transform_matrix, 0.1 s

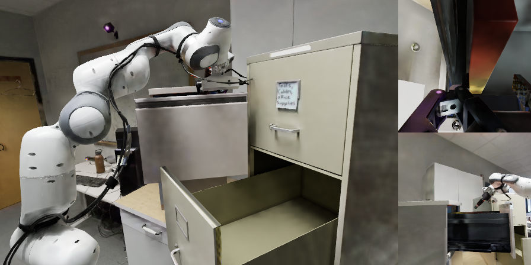R 654 -89 624, 54 45 -71, -63 78 1, 55. Camera -173 -577 675, 81 55 -21, 55 -83 -6
matrix: -0.555 -0.628 0.545 0.654 -0.436 0.778 0.453 -0.089 -0.708 0.014 -0.706 0.624; gripper: 0.055

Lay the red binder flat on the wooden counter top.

matrix: -0.528 -0.622 0.578 0.672 -0.414 0.783 0.464 -0.078 -0.741 0.005 -0.671 0.638
